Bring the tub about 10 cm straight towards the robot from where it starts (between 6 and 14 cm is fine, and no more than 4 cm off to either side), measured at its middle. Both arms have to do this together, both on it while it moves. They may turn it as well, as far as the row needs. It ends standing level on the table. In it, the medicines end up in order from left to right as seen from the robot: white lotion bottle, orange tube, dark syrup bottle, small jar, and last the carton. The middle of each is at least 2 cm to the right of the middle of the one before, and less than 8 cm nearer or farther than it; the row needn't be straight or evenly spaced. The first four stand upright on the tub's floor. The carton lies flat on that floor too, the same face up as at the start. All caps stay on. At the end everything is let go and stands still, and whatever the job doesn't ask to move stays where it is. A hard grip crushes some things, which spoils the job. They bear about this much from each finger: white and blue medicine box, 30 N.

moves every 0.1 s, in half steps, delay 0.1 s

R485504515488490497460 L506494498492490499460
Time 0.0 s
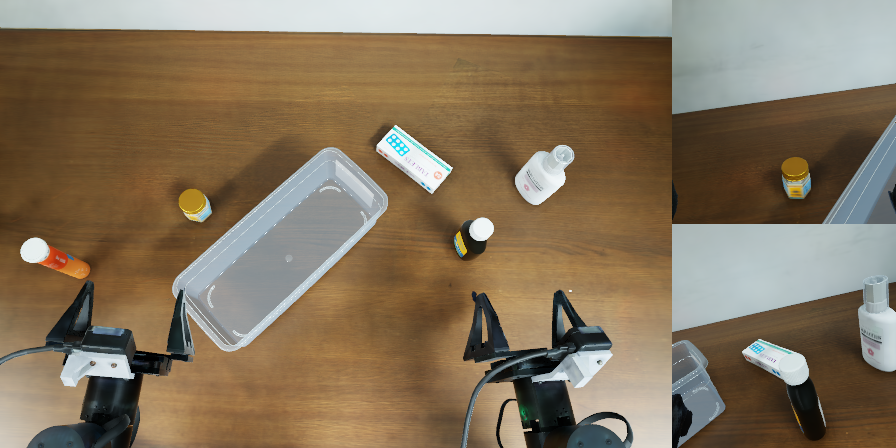C572 R555655277493511599597525504107 L438650280509503599599510490106

R468508531475480494460 L512486495486480497460
R455502544469472488460 L509480493477468494460
R448468548479466488475 L489466493477454492476
R444448555489464487487 L478468496475446488487
R439444559491462485500 L476468498479442484500
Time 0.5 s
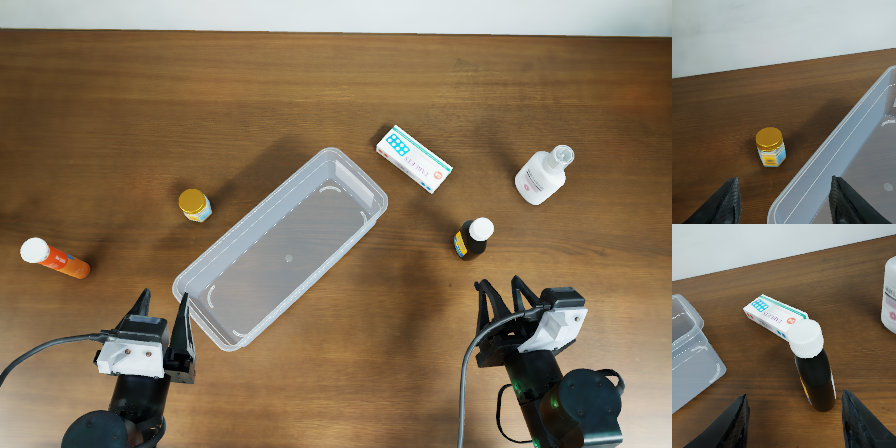C572 R550662283483534593597523509044 L447653279507524597599509491044

R437448561491462483500 L482466499480444480500
R439450563489462483500 L490468499482446475500
R441462559486464481500 L496472498482448473500
R441466559484464481500 L504476498484450473500
R441468559484464479500 L510478495484454471500
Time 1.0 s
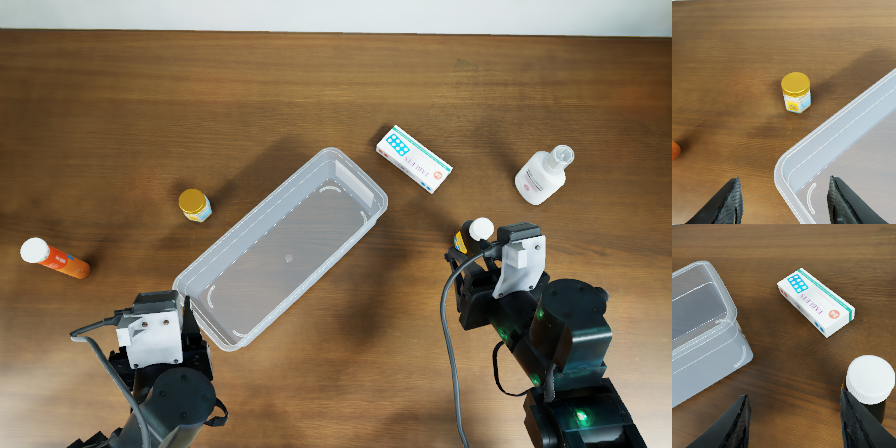C572 R540660294469553579595517526043 L446656276482550584598511515043

R441468561484464479500 L514482495484456471500
R441470563486464477500 L518482495483456469500
R441472563486464477500 L526486494481458467500
R441472565488464477500 L532490493481462463500
R441472567488466477500 L534492493481464461500
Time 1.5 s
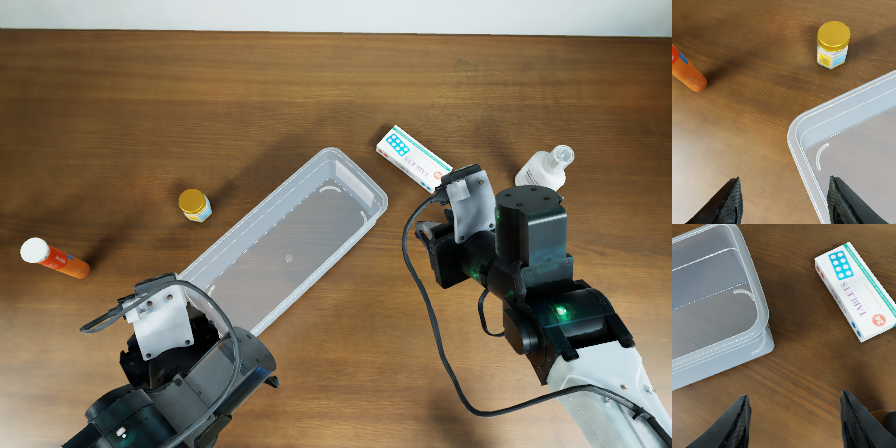C572 R529661304464574557590512542043 L447657273465569563592512538043

R441474571490466475500 L534496493479464462500
R444476573490468473500 L531500491477464464500
R445482571490468471500 L529502490475464464500
R449484568492470471500 L527502490475464466500
R464486553500478480500 L524500494484474473500
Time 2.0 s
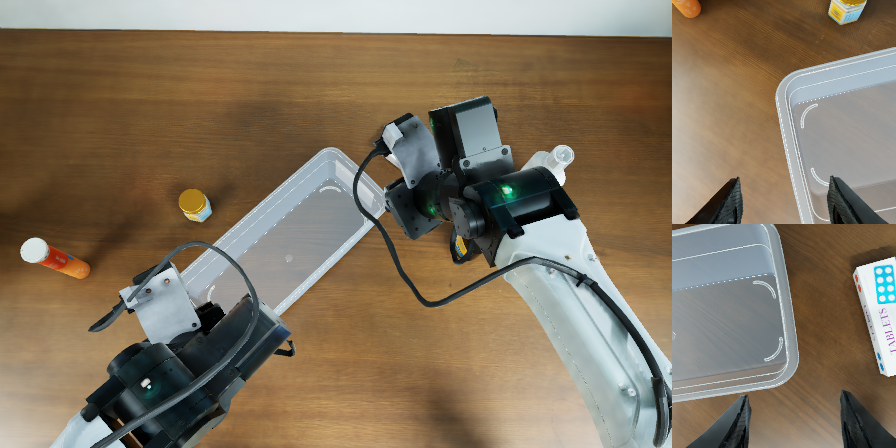C572 R518660314468588534581507558043 L452659270468585542583504555043

R470496547501482482500 L522504496486478475500
R477504534495484482500 L518506497486478479500
R471510536495484482500 L514506499484480481500
R478510528499488488500 L512502501489484485500
R484506525504492494500 L508502505495490488500
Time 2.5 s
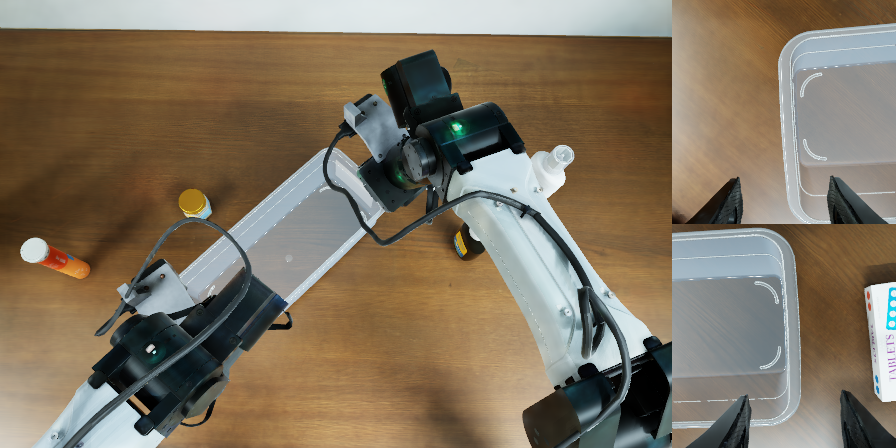C572 R513663320476594524575502566043 L454662268474593527575502566043

R489504519504494496500 L505504510499494492500
R489506517504496498500 L501508510
R489510515 L499512510
R487512515 L494518506
R487516515 L492522505
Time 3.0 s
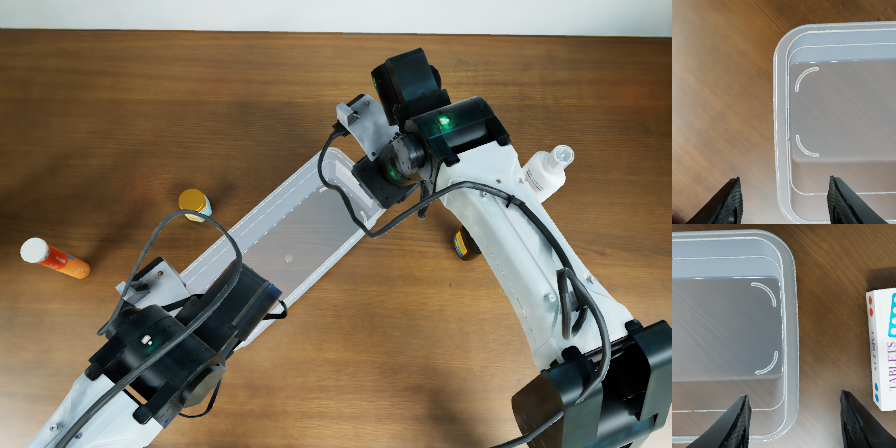C572 R512665321478595523574501567043 L455663269477594525573499568043

R487516513 L492518503
R491516509 L494512500
R493514507 L494508500
R493512507 L496506502
R493512507 L496506500
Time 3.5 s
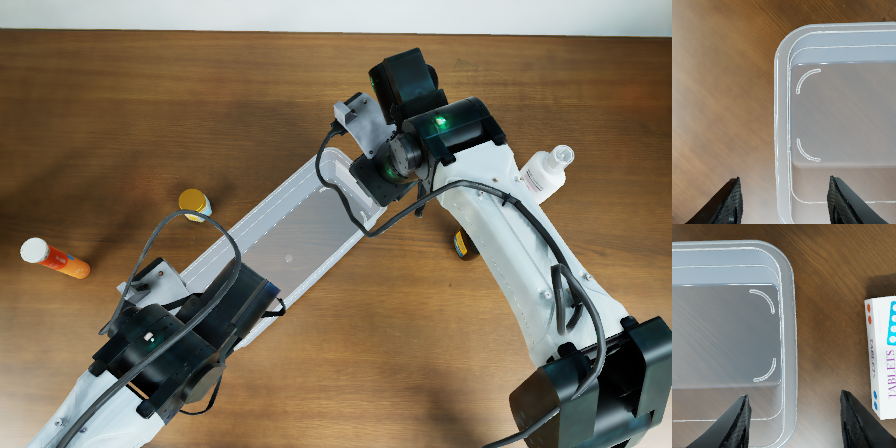C572 R512665322477594524574501567043 L454665270477594525573499569043

R493512507 L496506500
R494510504 L496504500
R496504502
R498498502
hold
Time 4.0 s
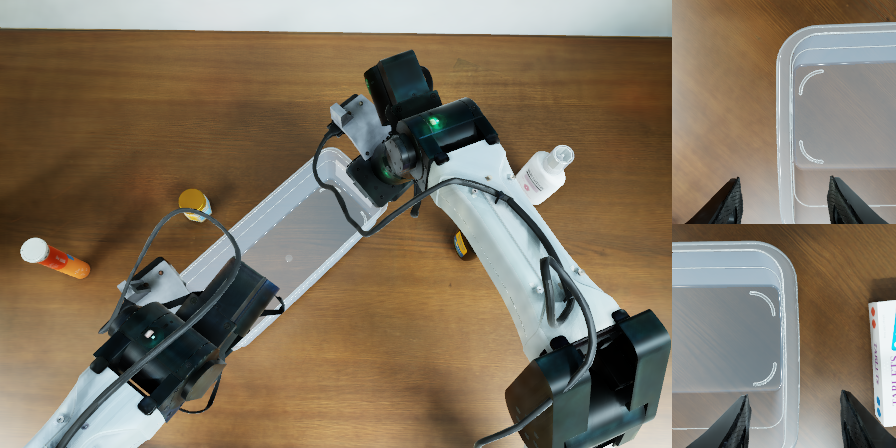C572 R511667323477594524573500568043 L454666270477594524573500568043

hold
hold
R492516505 L494520504
R489530509 L491534509500496502500
R486544505 L488540505
R494546496492500497500 L490530503
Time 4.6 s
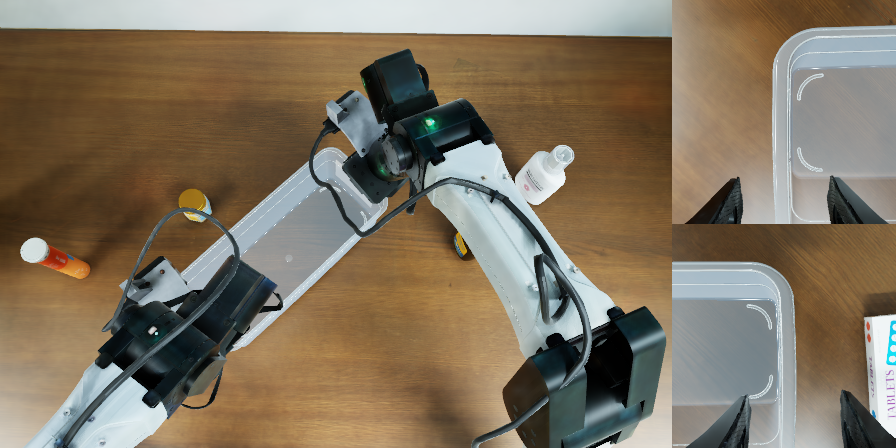C572 R509668325477593527573498569043 L453670271477594524572500569043

R498542494492500497500 L490522505
R498534498 L493518507
R498528500 L492518505
R498528498 L494516504
R500530496 L494514504
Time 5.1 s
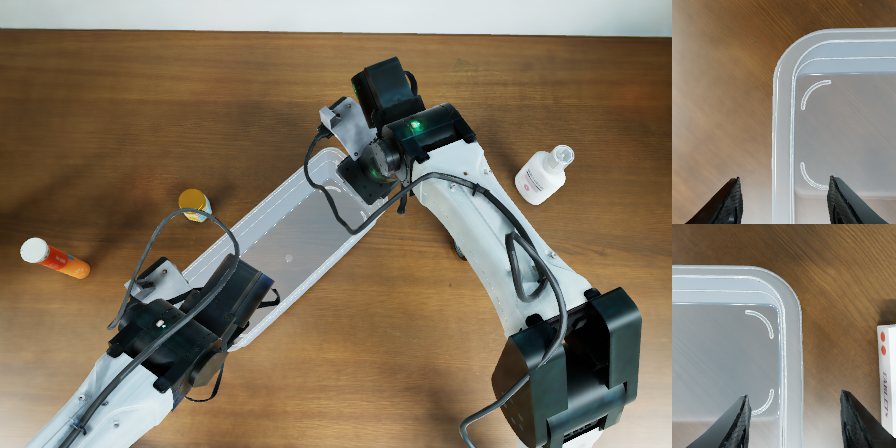C572 R507673326477594525572499569043 L452675272476594524572501570043

R500530496 L494514504
R500530494 L494514504
R499524492 L496510502
R501520492 L496504500
R503516492
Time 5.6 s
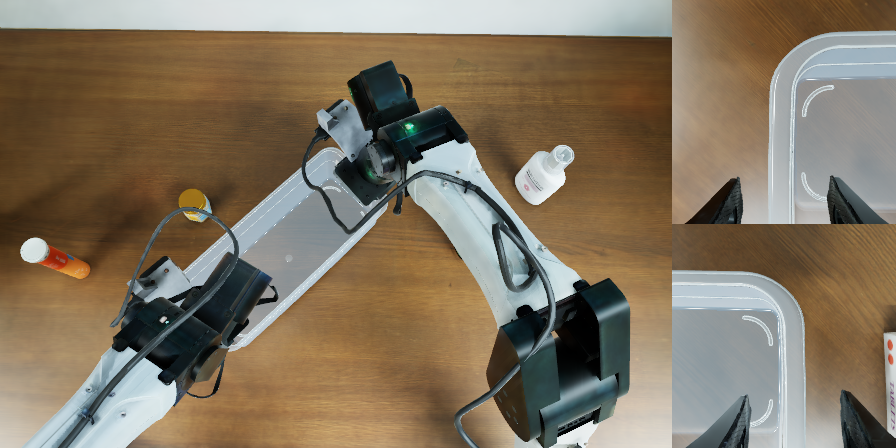C572 R507676327477594525572499570043 L451678273476594524572501570042

R503514492
R503514492
R503514492
R504512494
R502508496
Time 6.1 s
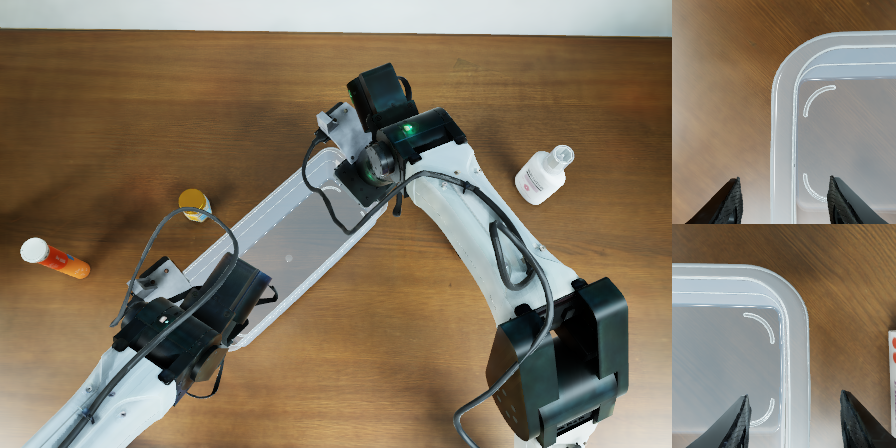C572 R507678326477594524572500570043 L451678273476594523572501569042

R502504498
hold
hold
hold
hold
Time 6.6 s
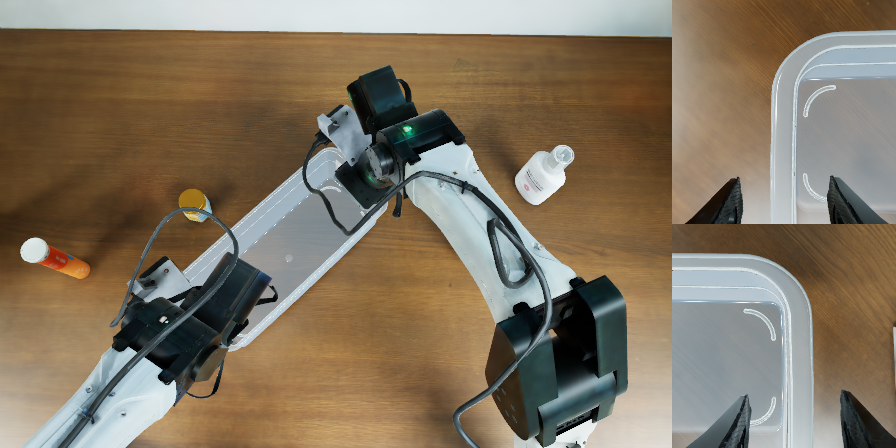C572 R507678326478595523572500569043 L451678273476594523572501569042

R500498500502502502492 L500498502502500500492
R500498500502502502492 L500498502500500500492
R502496500500500500484 L500498500500500498484
R500490502502500500484 L500498502500500498484
R500490504502500502484 L502498500500500498484
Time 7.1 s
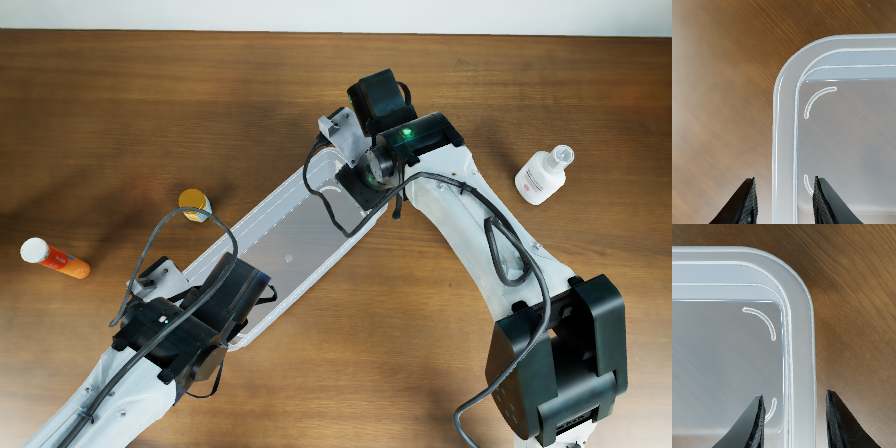C572 R507680326478595523573500569025 L451678273475594523572501570025

R498490504502500502486 L502498500502500498487
R498490502502500502489 L504498500502500498489
R500490502502500502491 L502498500500500498492
R500490502502500500495 L502500500500500500495
R498490502502500500495 L502500500500500500495
